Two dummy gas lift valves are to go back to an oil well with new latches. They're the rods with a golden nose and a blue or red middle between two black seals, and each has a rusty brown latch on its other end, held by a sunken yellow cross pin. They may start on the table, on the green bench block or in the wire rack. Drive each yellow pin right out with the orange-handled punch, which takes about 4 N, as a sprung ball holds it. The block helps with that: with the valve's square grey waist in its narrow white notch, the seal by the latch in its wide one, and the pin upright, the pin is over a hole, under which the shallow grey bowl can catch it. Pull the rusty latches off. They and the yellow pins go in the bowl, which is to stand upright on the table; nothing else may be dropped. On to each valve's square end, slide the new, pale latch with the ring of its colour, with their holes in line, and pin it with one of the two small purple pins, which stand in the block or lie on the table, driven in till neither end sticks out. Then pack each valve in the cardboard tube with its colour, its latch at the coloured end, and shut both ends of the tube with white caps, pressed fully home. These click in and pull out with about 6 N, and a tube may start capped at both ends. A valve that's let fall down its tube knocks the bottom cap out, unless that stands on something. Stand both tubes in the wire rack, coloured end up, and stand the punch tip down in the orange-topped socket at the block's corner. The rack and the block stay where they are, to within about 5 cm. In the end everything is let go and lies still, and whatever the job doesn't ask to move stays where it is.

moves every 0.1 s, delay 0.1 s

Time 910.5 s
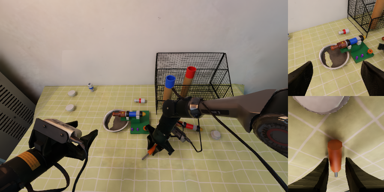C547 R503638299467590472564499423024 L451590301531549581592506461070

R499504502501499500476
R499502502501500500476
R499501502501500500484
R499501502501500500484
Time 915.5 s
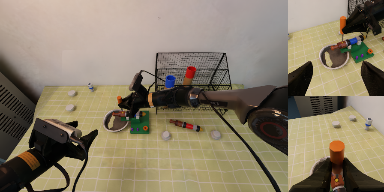C547 R470604337413543524526500597016 L451590301531549581592506461070

R499507500
R499506500
R499506500
R499506500
R499506500
R499506501
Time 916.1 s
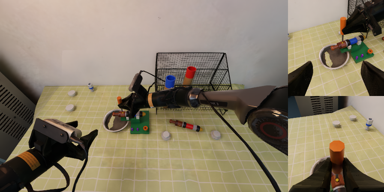C547 R470604336413543523526499597016 L451590301531549581592506461070

R500505501
R500504501
hold
hold
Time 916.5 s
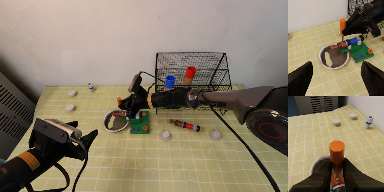C547 R470605336413544524526499597016 L451590301531549581592506461070

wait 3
R500502500
R500504500
R500506500
R500507500
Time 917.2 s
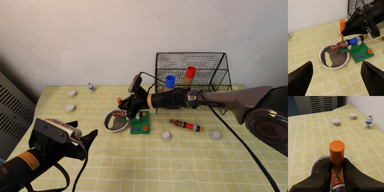C547 R470606336414544524527500596016 L451590301531549581592506461070

R500508500
R500509499
R500512499
R500515498
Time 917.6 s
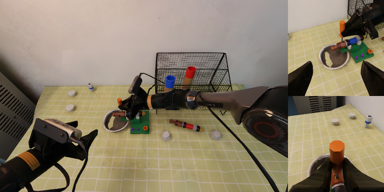C547 R470607337413543525527499596016 L451590301531549581592506461070

R501515498
R501514498
R501514498
R501515498497499498490
